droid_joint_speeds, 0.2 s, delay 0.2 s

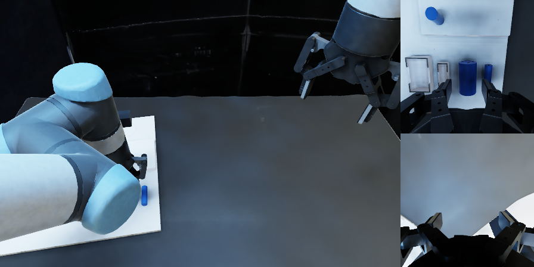R joints -205 -116 115 -90 -90 18, 337 -255 314, 0 1 -100, -67 -74 -1, 85. L joints -218 -92 138 -136 -90 -45, 362 137 71, 0 0 -100, 12 -99 0, 45. Camera 22 -30 597, 68 -2 -73, -5 -100 -1

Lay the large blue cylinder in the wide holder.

[0.00, 0.00, 0.00, 0.00, 0.00, 0.00, 0.00, 0.00, 0.01, 0.00, -0.01, 0.00, 0.00, 0.47]
